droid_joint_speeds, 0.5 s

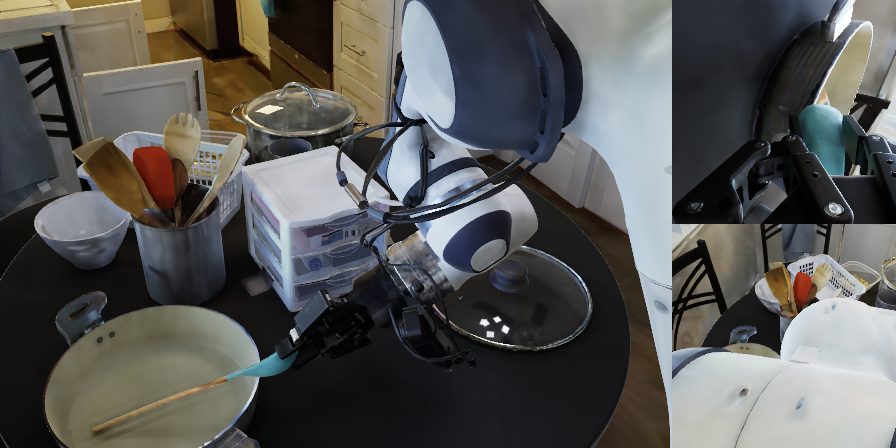R joints 16 28 -27 -128 83 106 -77, 515 114 99, 11 86 -50, -18 52 84, 37. Camera -49 302 702, 76 -33 -56, -40 -91 0

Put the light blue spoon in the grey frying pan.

[0.01, 0.00, -0.01, 0.00, 0.01, -0.01, 0.00, 1.00]
